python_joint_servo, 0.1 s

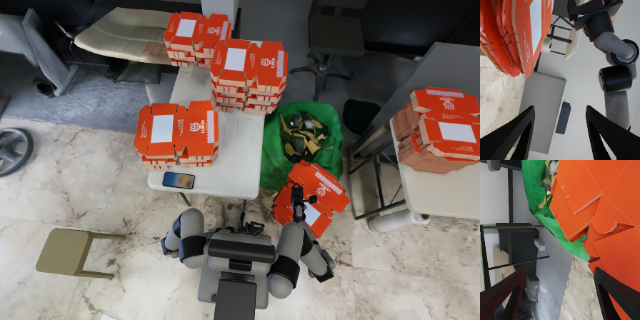R joints 22 49 -14 -107 117 -18 6, 418 -305 -101, 84 -6 -54, -54 -15 -83, 69. L joints 12 37 -60 -88 92 13 -35, 170 -116 -101, 33 -94 -7, 24 1 97, 51. Camera -35 14 1244, 41 2 -91, 10 -99 2
right.servo_j([0.379, 0.861, -0.241, -1.868, 2.049, -0.313, 0.109])
right.gripper.move(0.069)
left.servo_j([0.206, 0.640, -1.048, -1.536, 1.604, 0.220, -0.607])
left.gripper.move(0.051)

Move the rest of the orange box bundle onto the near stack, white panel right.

right.servo_j([0.387, 0.864, -0.231, -1.867, 2.060, -0.312, 0.104])
right.gripper.move(0.070)
left.servo_j([0.214, 0.615, -1.049, -1.515, 1.594, 0.212, -0.601])
left.gripper.move(0.053)
